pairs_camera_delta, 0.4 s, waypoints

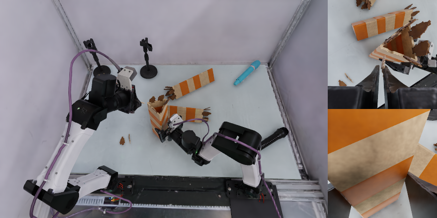R -6 74 975, -66 -61 44, 75 -58 32, 73. L -99 -24 781, 53 -26 81, 84 27 -47, 4. Camera 963, -4 -53 -85

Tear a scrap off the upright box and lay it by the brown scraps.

R: position x=+3 y=+8 z=+11 rotation rx=-1.5 ry=+2.2 rz=-1.3 grip=-6 | L: position x=-63 y=+79 z=+100 rotation rx=-5.8 ry=-2.2 rz=-13.3 grip=-4
